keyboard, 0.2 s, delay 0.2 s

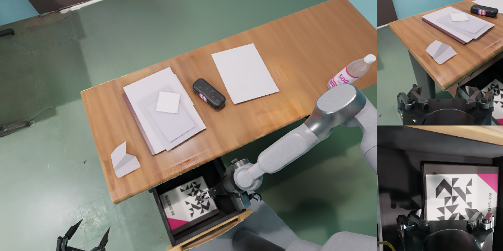R 85 979 16, -44 88 -19, -80 -48 -35, 88. L -270 674 -71, 16 67 73, 98 -1 -22, 87. Camera 1024, 1 94 34, 100 -1 0

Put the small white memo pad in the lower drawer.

R> w1 x1
